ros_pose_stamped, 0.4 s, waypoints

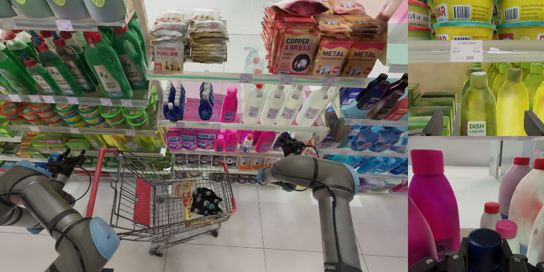R 808 -556 -458, 98 -3 -17, -3 -100 0, 34. L 645 695 -463, 100 -4 -3, -4 -100 1, 87. Camera 73 -89 511, 59 3 -81, 5 -100 0
right_pose: {position: {x: 0.8082, y: -0.5559, z: -0.4575}, orientation: {x: 0.766, y: -0.010, z: 0.642, w: 0.009}}
right_gripper: {position: 0.0345}
left_pose: {position: {x: 0.6447, y: 0.6949, z: -0.4631}, orientation: {x: 0.718, y: -0.012, z: 0.696, w: 0.016}}
left_gripper: {position: 0.0867}

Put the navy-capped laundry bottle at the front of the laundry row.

right_pose: {position: {x: 0.6665, y: -0.5630, z: -0.4468}, orientation: {x: 0.766, y: -0.010, z: 0.643, w: 0.009}}
right_gripper: {position: 0.0002}
left_pose: {position: {x: 0.6449, y: 0.6948, z: -0.4630}, orientation: {x: 0.718, y: -0.012, z: 0.696, w: 0.016}}
left_gripper: {position: 0.0873}
